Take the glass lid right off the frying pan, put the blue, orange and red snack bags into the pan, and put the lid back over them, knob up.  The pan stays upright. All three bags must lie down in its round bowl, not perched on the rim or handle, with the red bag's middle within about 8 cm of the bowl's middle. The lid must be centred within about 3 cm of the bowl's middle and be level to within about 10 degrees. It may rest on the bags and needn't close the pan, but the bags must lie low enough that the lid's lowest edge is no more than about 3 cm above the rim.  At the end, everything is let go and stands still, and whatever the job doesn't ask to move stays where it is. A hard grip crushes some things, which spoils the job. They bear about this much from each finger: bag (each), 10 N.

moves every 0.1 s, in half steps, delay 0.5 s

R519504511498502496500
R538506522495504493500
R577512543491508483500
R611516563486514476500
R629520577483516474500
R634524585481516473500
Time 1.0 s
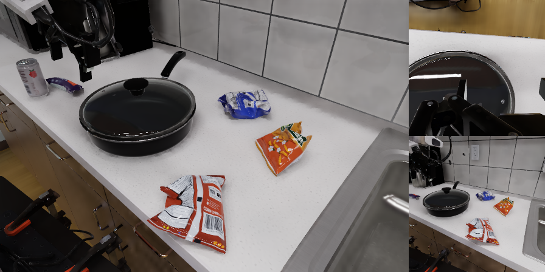C537 R432566387479597511422476558086e393458282

R612524575482514478500
R591520563485510482500
R559512542490508490500
R537504528494504494500
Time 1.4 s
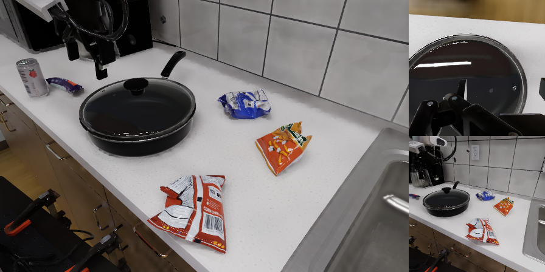C537 R441567391487599509423484561086e396457288

R522496515498504496500
R516492509
R511492504
R511492504
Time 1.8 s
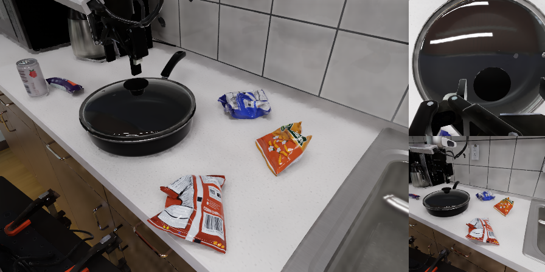C537 R456570400498600502425497566086e403456303

R508496502
R506498501
hold
hold
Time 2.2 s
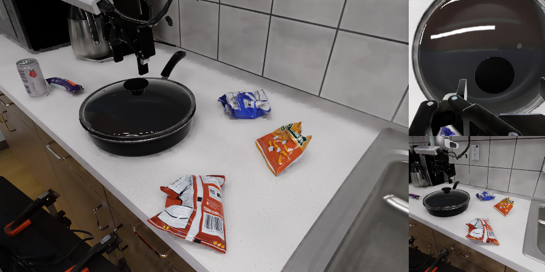C537 R458571403498600501426498567086e405456307

hold
hold
hold
hold
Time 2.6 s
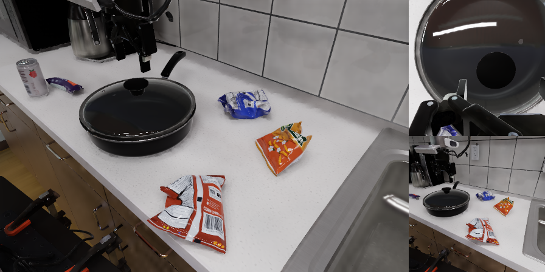C537 R459570403500600501427499568086e405456307

hold
R501518498
R503540499
R503558499
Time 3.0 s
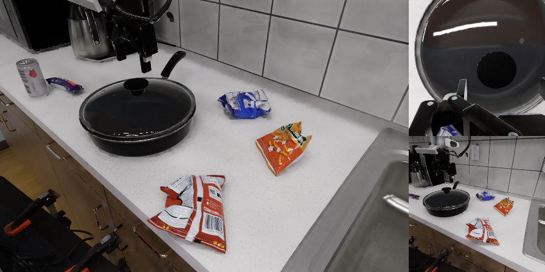C537 R459571403500600501427499568086e406456308

R503572502
R503572502
R503568502
R502546501504500498460
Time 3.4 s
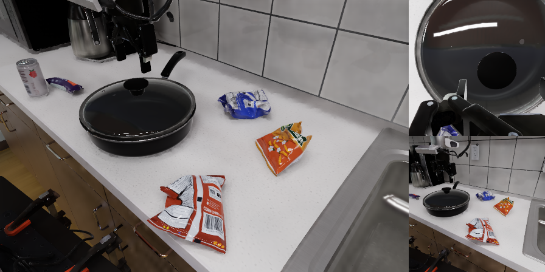C537 R459571403499600500427499568086e406456309

R502526501504500498460
R503512499505500496460
R503504499505500496460
R501502498505500496460
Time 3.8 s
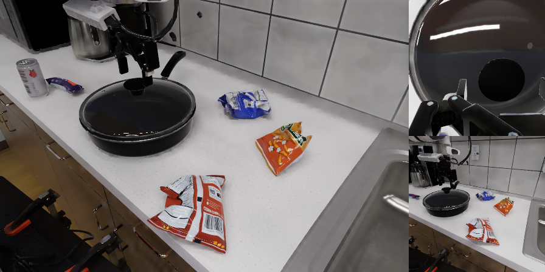C537 R460580403499600499427500568086e409457313

R501502498504500498460
R501502498504500498460
R501502498504500498460
hold
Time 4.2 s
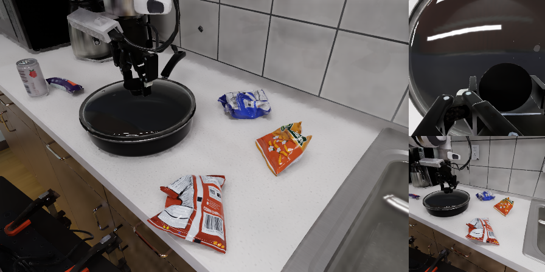C537 R460584403498600498427500568061e411457316

hold
hold
hold
R499478497
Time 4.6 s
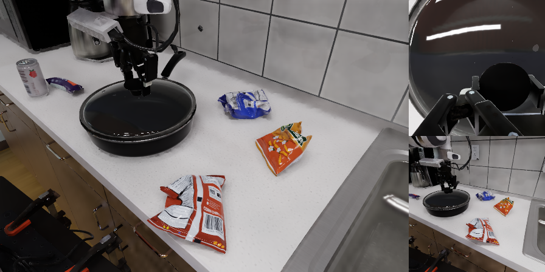C537 R460584403499600499426500568058e410457316

R500454496
R498416499
R497378501
R487376532
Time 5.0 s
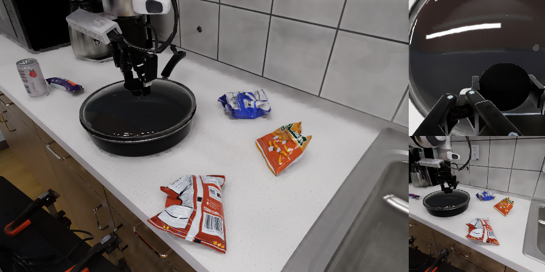C537 R460584403500600500426500568059e410457315

R479386562
R461420609
R448450645
R443470674
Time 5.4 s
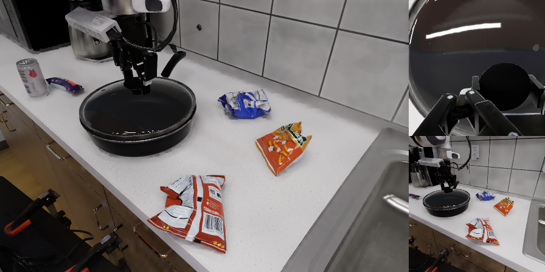C537 R460582403500600500426500568059e409457314

R443482691
R448486698495500504490
R453486701495500504490
R454484699495500504490
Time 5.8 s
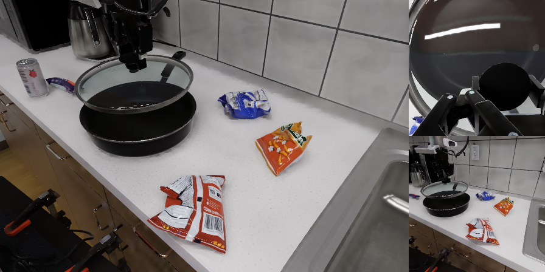C537 R457570411501600502427500568059e407457313

R454482699494500503490
R454484695494500503490
R454490690494502503490
R463514658
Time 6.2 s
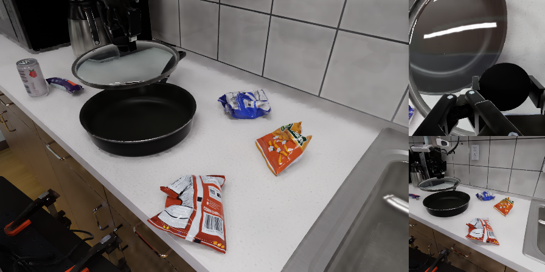C537 R447569435502600503426499568059e412461327

R471536628
R484572585
R493596553
R497588533
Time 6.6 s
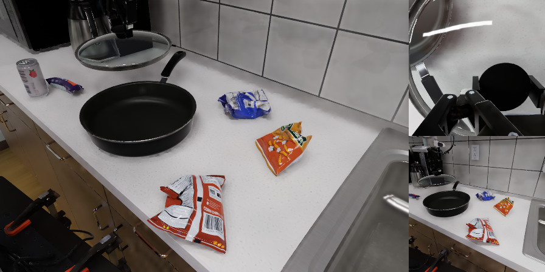C537 R440569461501600502426499567059e417471346

R500570525
R499528522
R498496520
R496474519
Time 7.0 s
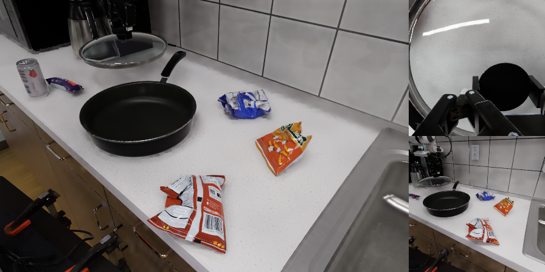C537 R435579478500600501427499568059e419484361

R495468518
R496470516
R495474513
R495478509
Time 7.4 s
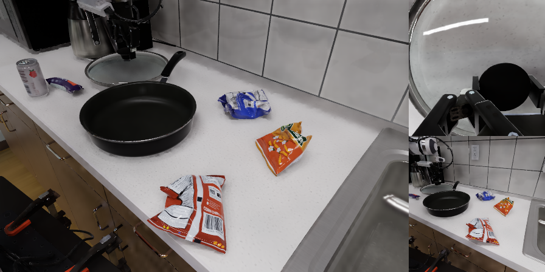C537 R436593479499600499427500568059e420491366

R495486502
R497494498
hold
R499504497
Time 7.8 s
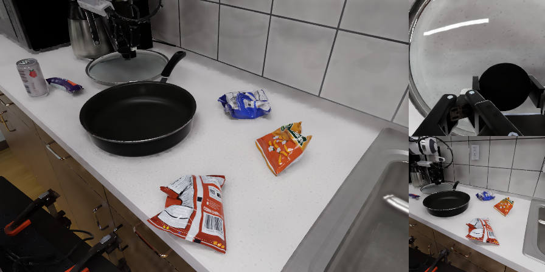C537 R436592481500600501427499568059e420491366

R501504498
hold
hold
hold
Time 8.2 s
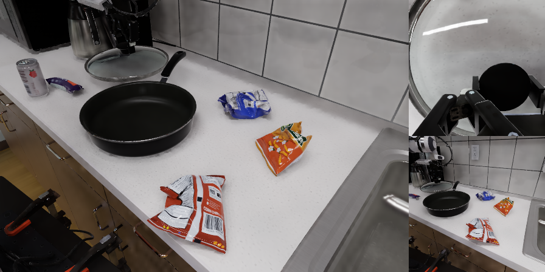C537 R435589481501600500427500568059e419491366

hold
hold
hold
hold
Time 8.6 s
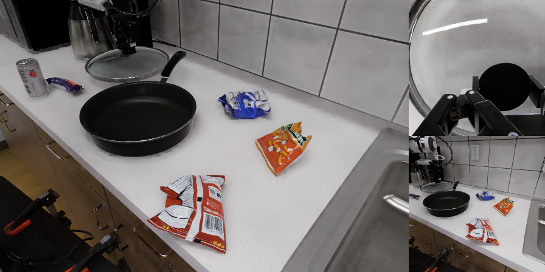C537 R435590481501600499427501568059e419492366

R501520507
R501538514
R502550517
R502554517
R500538516503498499521
R501520514505498498521
R502504513505498498521
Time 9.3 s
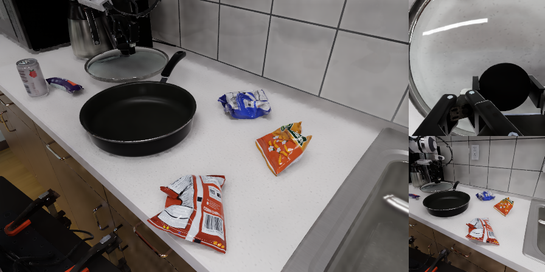C537 R435591481500600499427500568059e419492367

R500502509504498498515
R497510501501496498506
R496516495
R497518494
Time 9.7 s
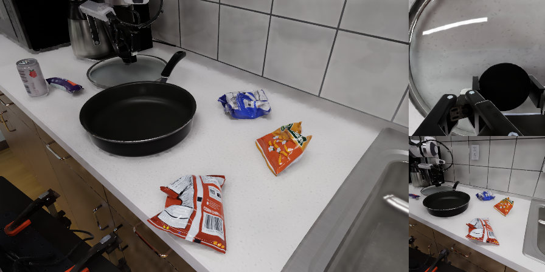C537 R435597482499600498427500569061e420496369

R499518493
R503514495
R504510498
R504504500
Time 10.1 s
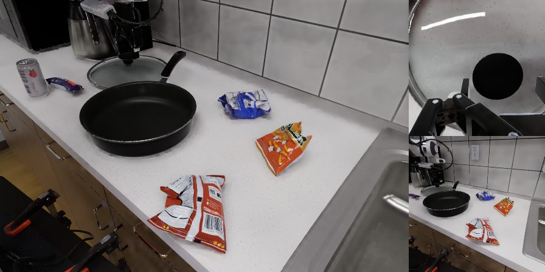C537 R435596484499600500427499569080e420496369

R503500499
R501474498
R500452496
R507414488
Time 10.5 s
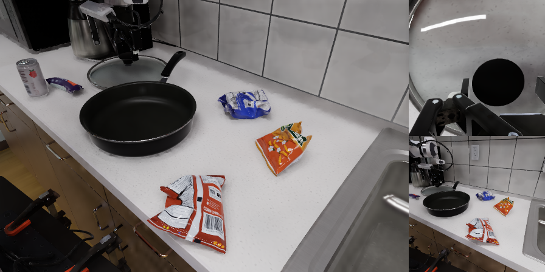C537 R435598483499600500426500568080e420497370

R513382477
R541390452497508501500
R566408432496516502500
R601448408495524504500
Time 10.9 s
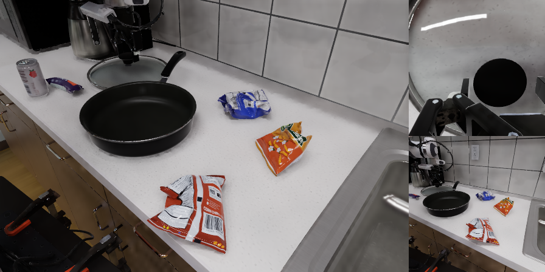C537 R435598483499600500426499568080e420496369

R625478389495530504500
R634494381497532505500
R633498382499534506500
R629496387499532506500
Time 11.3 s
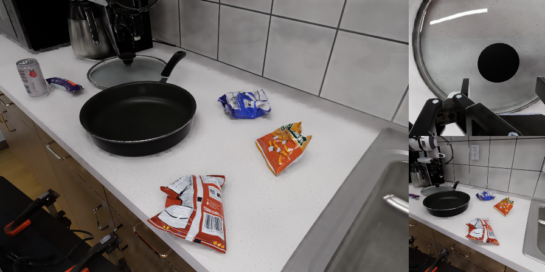C537 R439584483502600502427500568080e420491366

R625494389502532505500
R625492394502532505500
R624492395502532504500
R624492398502530504505
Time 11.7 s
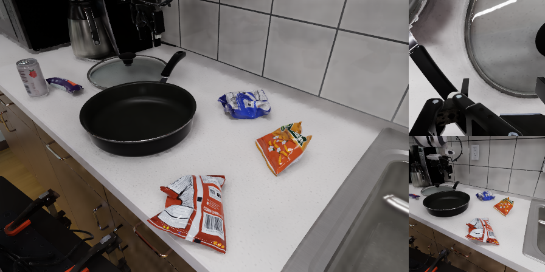C537 R463581468502600500439501580080e425483358

R622494402502530504505
R623494404504530505505
R624496407504530505500
R618496413504530505500
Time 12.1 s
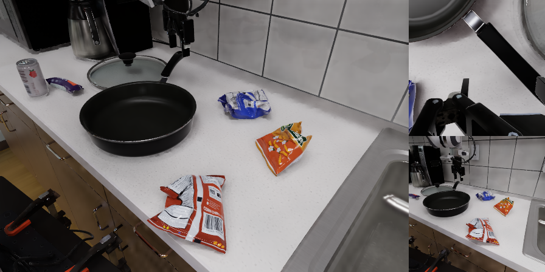C537 R484582454502600499452501588080e430480352

R613498422504528505500
R589498445502522504500
R567500467502516504500
R536502493502510505500
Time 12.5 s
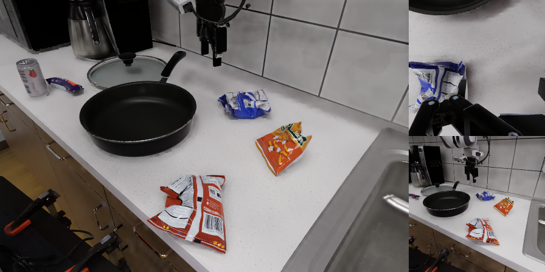C537 R506582438502600499466501594085e435479348

R514502508502506505500
R501502514502502505500
R497500514502502505500
R496498511502502505500
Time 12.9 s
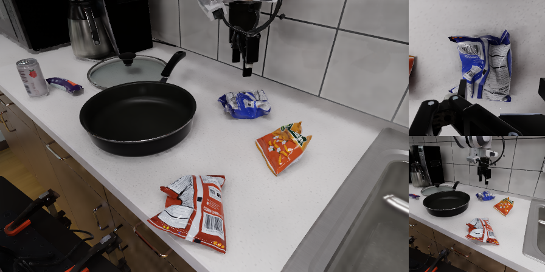C537 R524581424502600500480501598085e440479344

R496498511502502505500
R495498509
R496500507
R498500503
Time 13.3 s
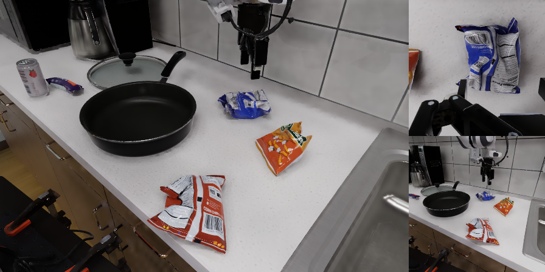C537 R527582422502600500482500598085e442480344

hold
hold
hold
hold
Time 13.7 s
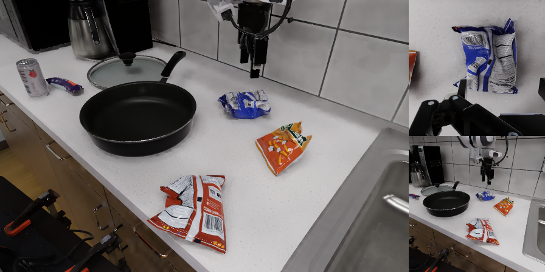C537 R527581424501600501483499599085e442481344

hold
hold
hold
hold
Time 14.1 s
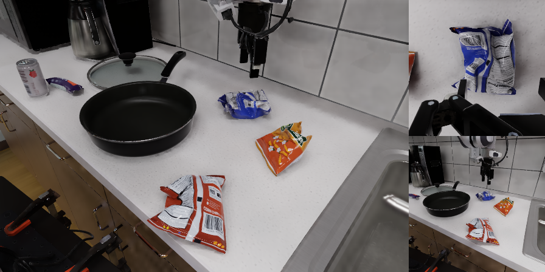C537 R527582424500600501483499599085e443482345

hold
R502518497500500500493
R503536495500502500493
R506562494500502500484
R507580495500502500490
R508588498501502498492
R508586502
R505574503
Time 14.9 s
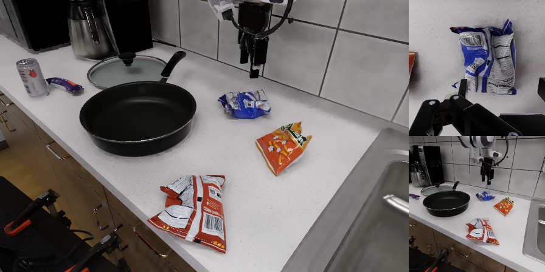C537 R527582424500600501483499599081e443482345

R504562505
R502538504504500498468
R503520502504500498468
R503508502505500496471
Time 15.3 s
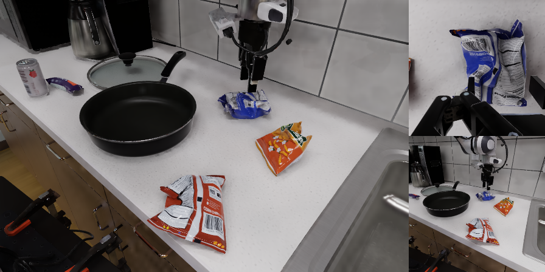C537 R527592423498600499484501599068e445485347

R503502502505500496481
R502502501504500498491
hold
hold
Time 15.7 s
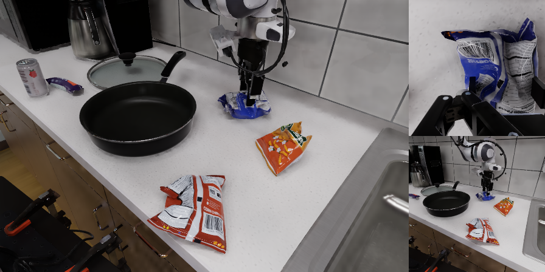C537 R528601423498600499485501599060e447489349

hold
R498502496
R496500495
R495498497
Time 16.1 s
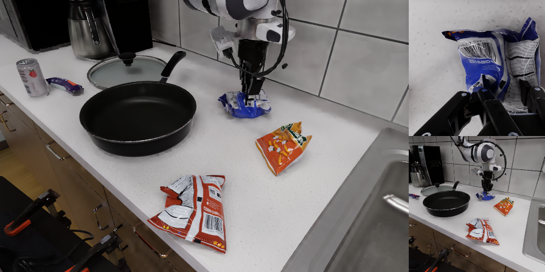C537 R528601423499600500485500599036e448489349

R495498497
R495476497
R497454498
R495412497
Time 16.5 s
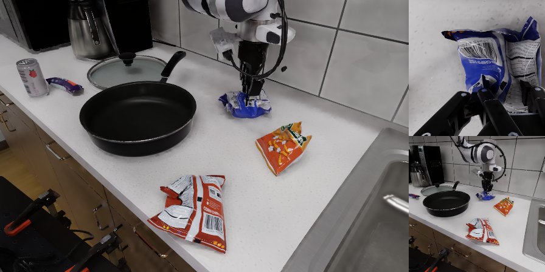C537 R529602424500600501485499599036e448489349

R492378493
R472370480
R455378470497498501500
R417416448
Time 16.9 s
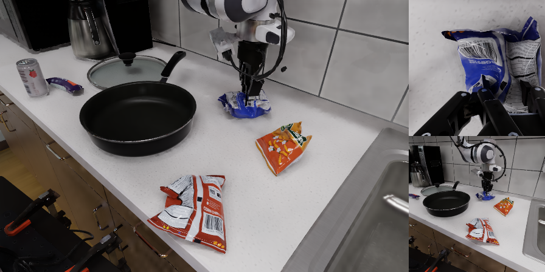C537 R528601423500600501485499599036e447487348

R384452430494496499500
R356478414494496499500
R346488406495496497500
R342490401496498495500
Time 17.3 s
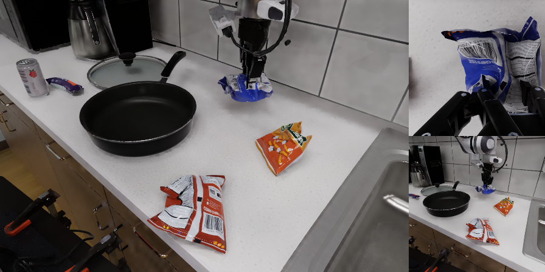C537 R527587423500600503485497599036e443482344

R343488400497500494500
R343484400498502492500
R346482403499502493500
R356482409499502493500
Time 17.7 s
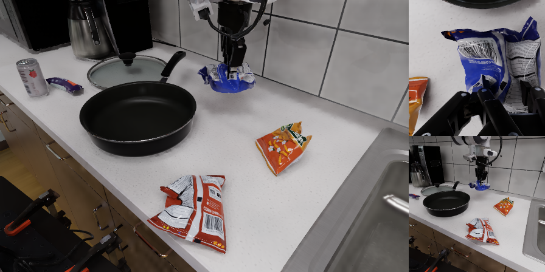C537 R511580416497600502482497598036e434471336

R368482416501502494500
R400482434502502492500
R426482451502502492500
R463482472500504491500
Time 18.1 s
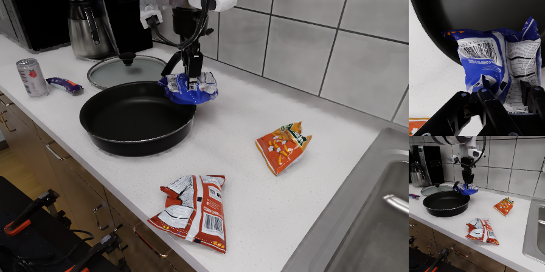C537 R488580403497600500479499598036e420461322

R488482489499504493500
R504484500499504493500
R512486507499504493500
R515486511499504493500
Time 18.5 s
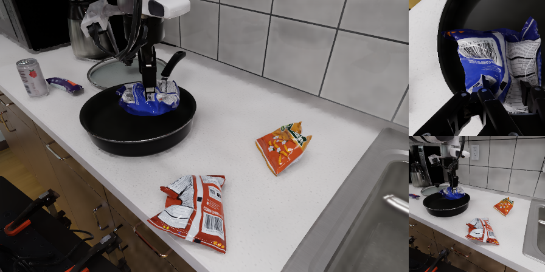C537 R467580391496600500478499597036e409456308

R515486511499504493500
R510486510
R508488509
R508492507
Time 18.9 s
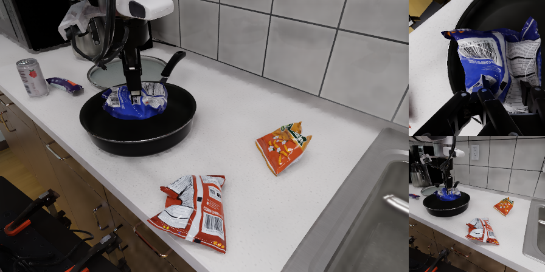C537 R462580388497600501477499597036e405456302

R505496503
hold
hold
hold
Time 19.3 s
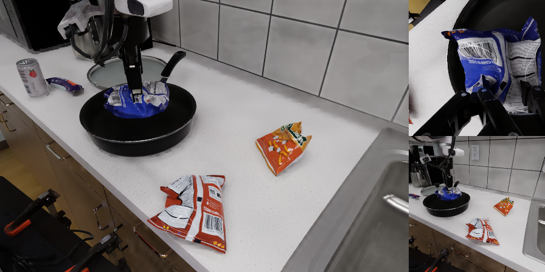C537 R463579388500600501479500598036e404456302

hold
hold
hold
R503522499
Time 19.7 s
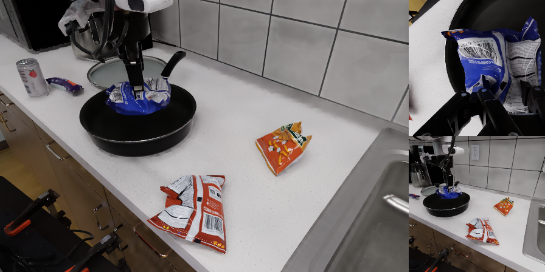C537 R464578389501600501479499598036e404456302

R506540501
R508572502499500502500
R509600505
R507606504
R502600504
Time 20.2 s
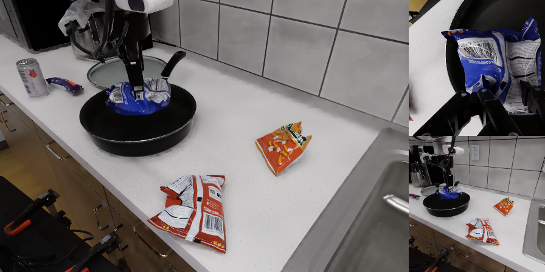C537 R464578389501600501479499598036e405456302

R502580504
R502562504
R501538503504498500521
R501520503504498500521
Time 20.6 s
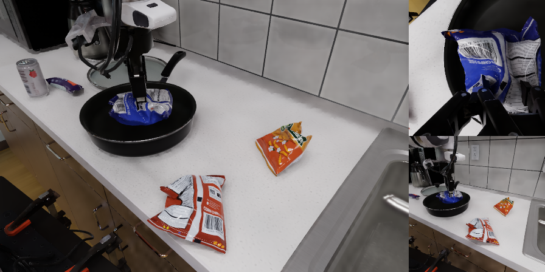C537 R465586389500600499480501598036e408456307

R499508502504498500519
R500504504505498498510
R500504504507498499500
R501504503
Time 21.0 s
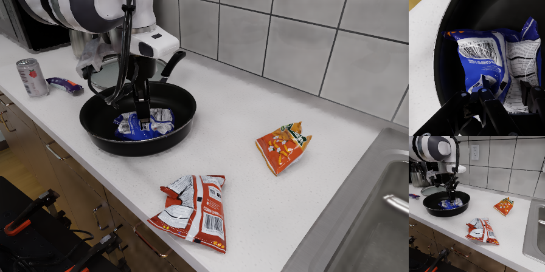C537 R465598389500600498480502598038e413458316

R498504499
R497504498
R497502498
hold
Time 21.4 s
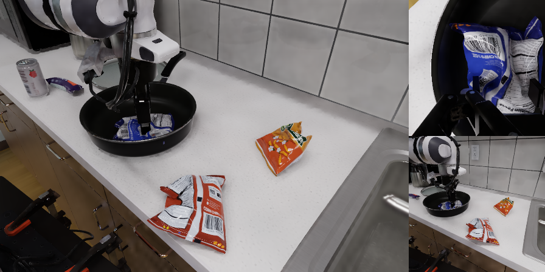C537 R465599389500600498480502598058e414458317

hold
R498474499
R498450499
R505410496
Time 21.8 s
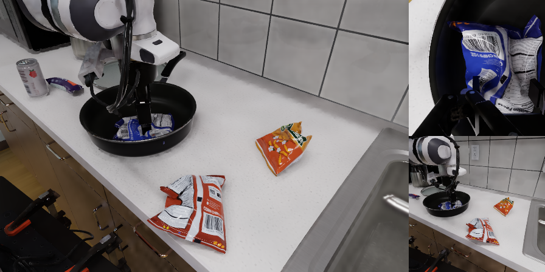C537 R465600389500600500479500598058e414458317

R508378493
R542380487
R574398480
R619438468496502500509
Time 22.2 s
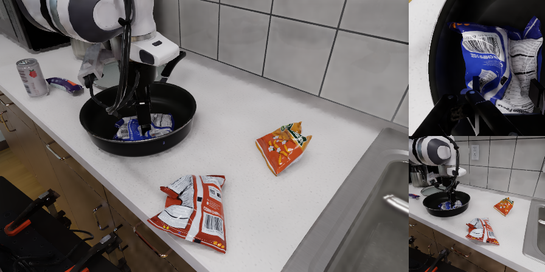C537 R465600389500600501479499598058e414458316

R653472465493502501509
R674494465492502502511
R685508469489502503500
R688514476491502504509
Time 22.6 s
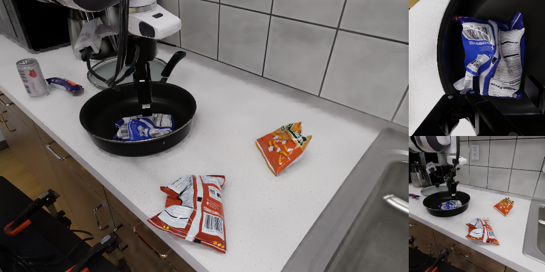C537 R468586390500600503479497598058e410456309

R689516483491502504505
R687516486493500505509
R689514487493500505505
R679514489493500505509
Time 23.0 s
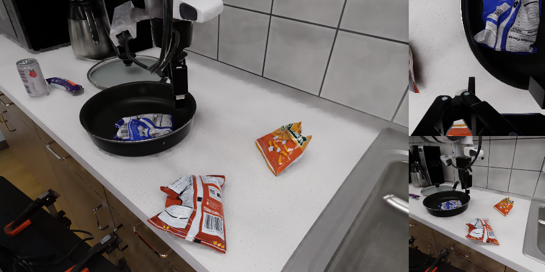C537 R488579384501600504480496598069e413457309

R672514489493500505500
R639512494493500505505
R610512500494500506500
R569510504494500506500
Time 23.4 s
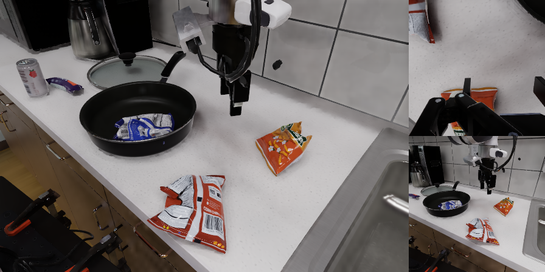C537 R515580379502600503481497598078e425461318

R537506507495500504500
R518504508497500505500
R508502507
R504500505497500505500
